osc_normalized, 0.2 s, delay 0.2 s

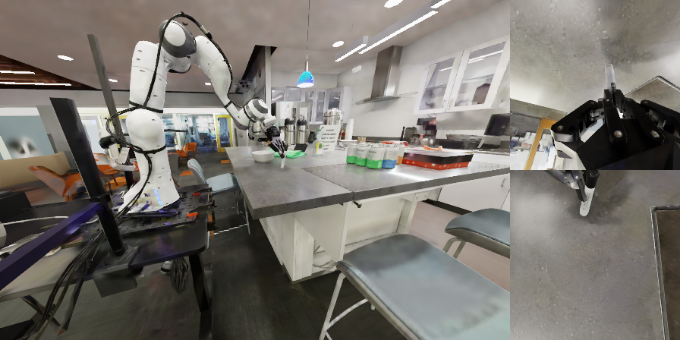R 612 -16 90, 24 -50 -83, 87 50 -5, 15. Camera 248 -709 229, 27 93 -27, 96 -29 -4

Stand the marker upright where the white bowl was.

[0.001, 0.001, -0.035, -0.032, -0.033, -0.020, 1.00]
